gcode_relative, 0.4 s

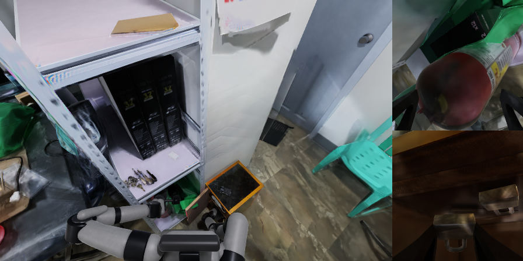R 331 -216 75, 20 -60 -78, 95 31 0, 38. L 302 185 523, 58 2 -82, -82 2 -57, 89. Camera -88 -32 1579, 64 2 -76, 1 -100 -2

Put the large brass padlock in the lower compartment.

T1 G91 G1 X0.2 Y3.2 Z-0.5 A0.3 B-0.1 C0.2 S49.9
